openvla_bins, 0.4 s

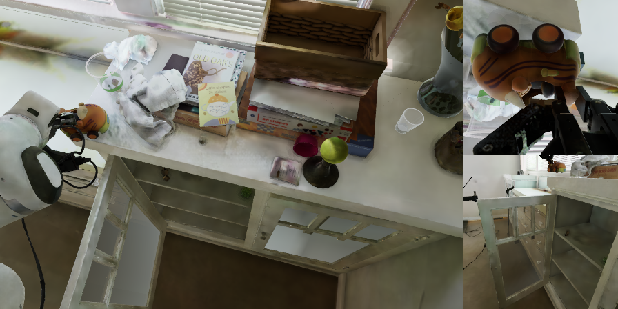R -447 -96 770, -14 -30 94, -98 17 -9, 19. Camera 1112, 0 -46 -89

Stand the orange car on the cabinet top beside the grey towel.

131 130 143 129 129 129 0
